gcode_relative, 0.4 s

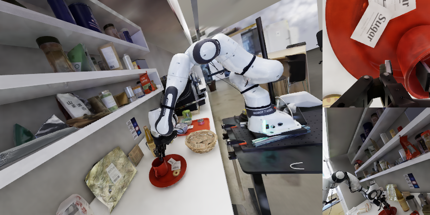R 629 197 80, 21 8 -97, 16 98 12, 37. Camera 237 763 547, 41 -89 -20, -88 -32 -36

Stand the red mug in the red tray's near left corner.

G91 G1 X0.2 Y-0.6 Z0.2 A0.0 B0.0 C0.0 S37.6
